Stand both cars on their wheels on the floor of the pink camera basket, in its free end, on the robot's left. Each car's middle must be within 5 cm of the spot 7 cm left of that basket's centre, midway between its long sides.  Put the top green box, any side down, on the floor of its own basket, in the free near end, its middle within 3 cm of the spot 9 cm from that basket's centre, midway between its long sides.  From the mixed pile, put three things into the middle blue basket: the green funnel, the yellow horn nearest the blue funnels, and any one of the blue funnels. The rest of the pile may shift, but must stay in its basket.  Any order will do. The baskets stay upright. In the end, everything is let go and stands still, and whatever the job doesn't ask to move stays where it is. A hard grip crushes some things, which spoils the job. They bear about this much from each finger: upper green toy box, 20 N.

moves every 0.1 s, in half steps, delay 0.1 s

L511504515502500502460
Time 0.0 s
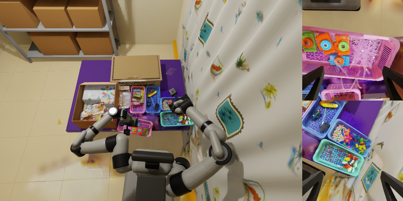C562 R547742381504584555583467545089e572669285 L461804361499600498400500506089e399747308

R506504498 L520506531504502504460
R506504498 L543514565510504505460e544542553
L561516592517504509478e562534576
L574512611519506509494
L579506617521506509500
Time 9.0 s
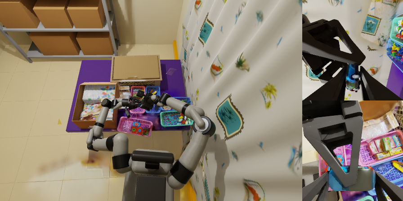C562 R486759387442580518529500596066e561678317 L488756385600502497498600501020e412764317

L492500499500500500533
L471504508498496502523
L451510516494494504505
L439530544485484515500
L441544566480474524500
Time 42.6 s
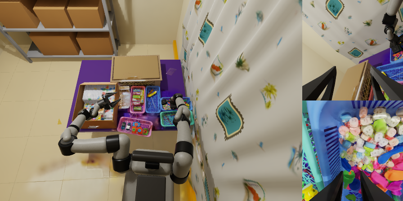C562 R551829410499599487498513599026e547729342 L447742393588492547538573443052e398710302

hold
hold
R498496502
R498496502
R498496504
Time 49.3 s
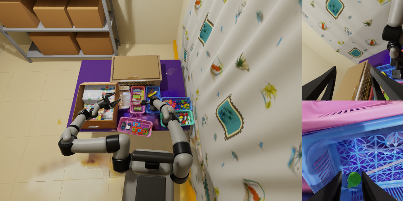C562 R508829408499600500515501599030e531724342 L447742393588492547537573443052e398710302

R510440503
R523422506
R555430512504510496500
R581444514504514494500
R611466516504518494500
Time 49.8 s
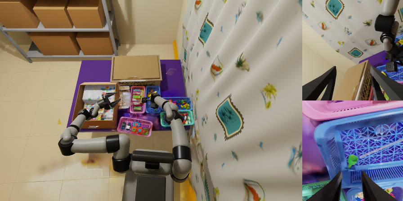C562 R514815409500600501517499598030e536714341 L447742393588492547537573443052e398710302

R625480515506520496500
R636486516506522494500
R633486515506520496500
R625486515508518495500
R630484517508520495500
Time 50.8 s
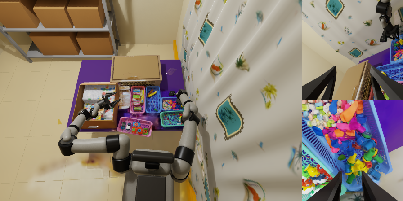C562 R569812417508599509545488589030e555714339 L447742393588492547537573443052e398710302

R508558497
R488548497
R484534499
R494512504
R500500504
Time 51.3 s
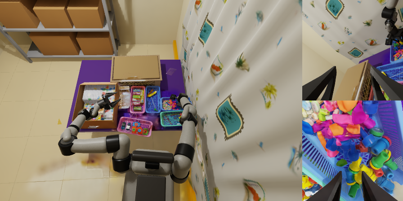C562 R570822415509599508546489588030e555721340 L447742393588492547537573443052e398710302

hold
hold
R500498504
R500498504
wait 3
R500504502
R502510504
R502522504
R500536500
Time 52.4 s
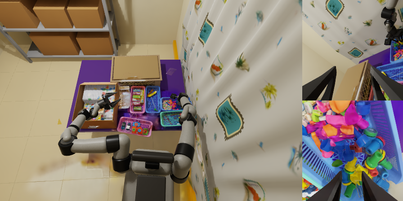C562 R571822418509599510546487588030e553723340 L447742393588492547537573443052e398710302

R498540498
R498536496
R498532496
R498528496
R496522494
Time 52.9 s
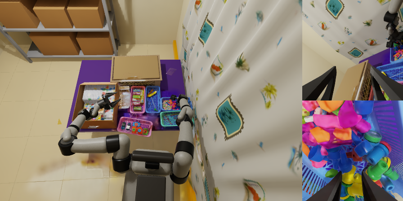C562 R572829419510599511546486588030e551730341 L447742393588492547537573443052e398710302

R496518494
R498510496
R498506496
R496504494
R498504494
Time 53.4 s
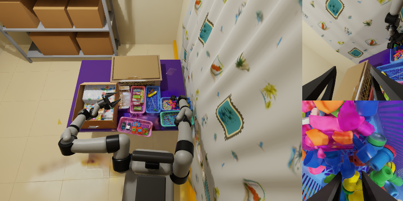C562 R571831418509599510545487588030e549732341 L447742393588492547537573443052e398710302

R500502496
R500504494
R500504496
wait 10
R498498502
R494498502
R490496507
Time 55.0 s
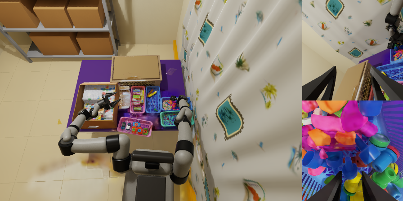C562 R571831418509599509545488588030e548733341 L447742393588492547537573443052e398710302

R487496509
R486498507
R488502503
R494504500
hold
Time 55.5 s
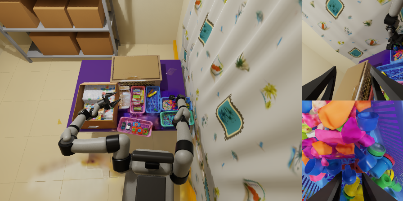C562 R569831420509599509545488588030e546734342 L447742393588492547537573443052e398710302

hold
hold
hold
hold
R500500500500500500483
R500500500500500500483
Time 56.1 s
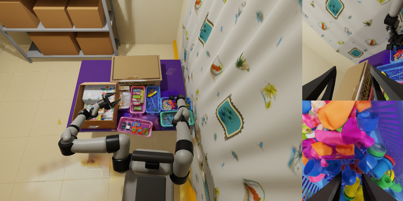C562 R568831420509599509545488588023e546734342 L447742393588492547537573443052e398710302

R500500500500500500490
R500500500500500500495
R500500500500500500495
R500500500500500500495
R498488498500500500505
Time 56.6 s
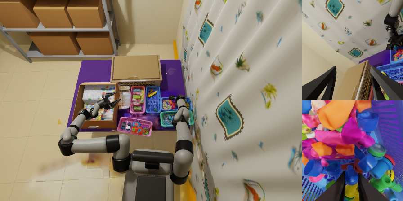C562 R568831420509599509545488588018e546732341 L447742393588492547537573443052e398710302

R496476498
R494452498
R498432502
R506436506
R512450505504504496500
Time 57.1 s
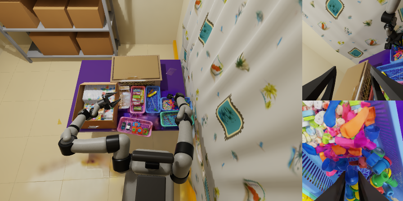C562 R563821419507599509544489589018e550725341 L447742393588492547537573443052e398710302

R514478499
R512494497
R512498497
R512500497
R512500497
R512500497
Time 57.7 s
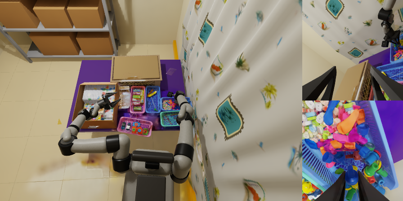C562 R564818420508599509544488589018e551721341 L447742393588492547537573443052e398710302

R508498499
R504500500
hold
hold
R484494499502498500500
R466490498502494500500
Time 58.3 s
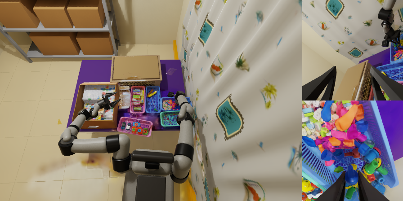C562 R564819419508599510545488588018e550720341 L447742393588492547537573443052e398710302

R424482499504488500500
R398472503510484499500
R370476501510480501500
R360484500510478501500
R361492498510480499500
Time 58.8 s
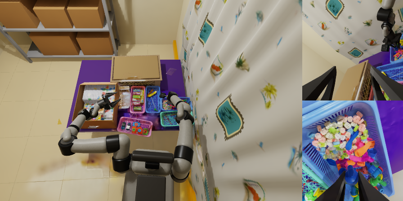C562 R542815418508598517534481592018e546715341 L447742393588492547537573443052e398710302

R361496496508480499500
R357496496508478501500
R357498496510478501500
R381514496508482499500
R404530497506486500500
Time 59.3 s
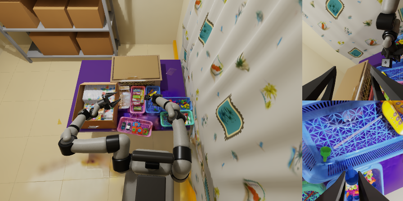C562 R511815418505597525519474595018e535716341 L447742393588492547537573443052e398710302

R450554496502492500500
R476566496
R490560499
R492550499
R482532497
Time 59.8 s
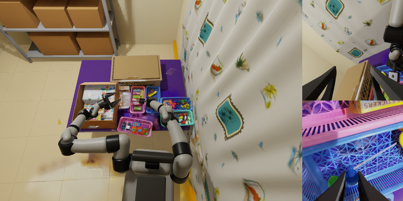C562 R507828417506596526517473595018e529725341 L447742393588492547537573443052e398710302

R482520497
R486508501
R490502503
R490500503
R488498503
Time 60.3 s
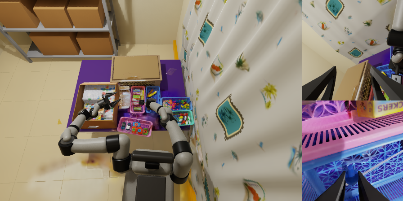C562 R506830417505596526517474595018e527729341 L447742393588492547537573443052e398710302

R488498503
R490500503
R492500501
hold
hold
hold
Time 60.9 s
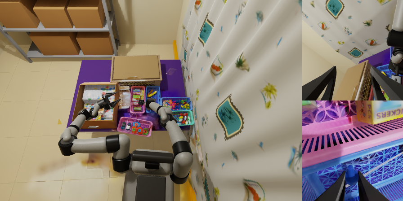C562 R504830417504596526516473595018e527729341 L447742393588492547537573443052e398710302

hold
hold
R500500500500500500514
R500500500500500500511
R500482500500500500508
R500466500
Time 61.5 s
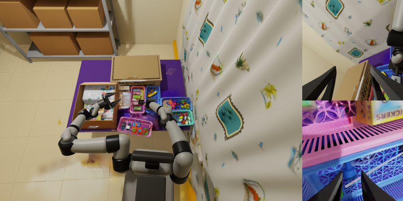C562 R504830417504596526516473595028e528726341 L447742393588492547537573443052e398710302

R508438501
R524422504500504500500
R567430509500512498500
R595446509498518498500
R627468505494522498500
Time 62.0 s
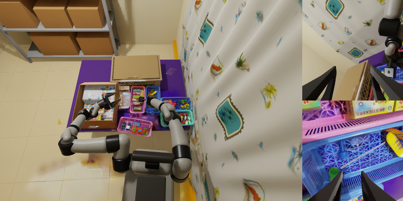C562 R510815418504596527518473595028e534716341 L447742393588492547537573443052e398710302

R638482500492524499500
R638486500492524501500
R634488498492524503500
R632488499492524503500
R634486498492524503500
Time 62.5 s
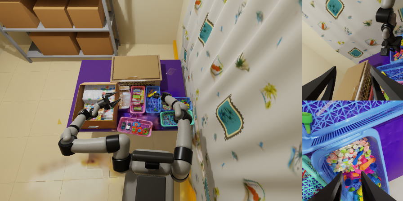C562 R541813417507598518536480591028e547712340 L447742393588492547537573443052e398710302

R634486500492522503500
R636488498492522501500
R606506498494518500500
R576528495494514500500
R531552492494508502500
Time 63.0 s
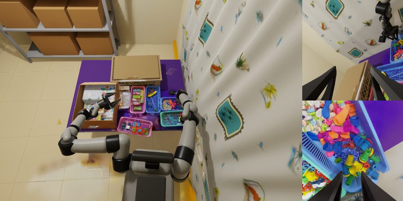C562 R570811419509599513551484585028e554714339 L447742393588492547537573443052e398710302

R501562492
R481554493
R482536497
R496514500
hold
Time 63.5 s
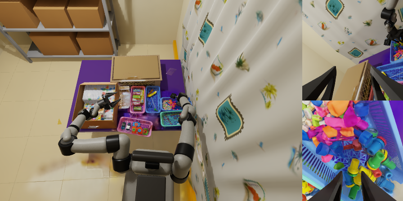C562 R570822416508599509552488585028e554722340 L447742393588492547537573443052e398710302

R500498504
R500498504
R500496504
R498498502
hold
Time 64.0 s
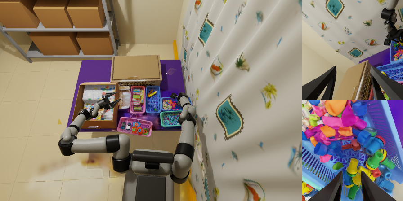C562 R570822417508599510552487584028e553723341 L447742393588492547537573443052e398710302

hold
R500506500
R502510500
R506520502
R508530499
R506534498
R502534496
R500530498
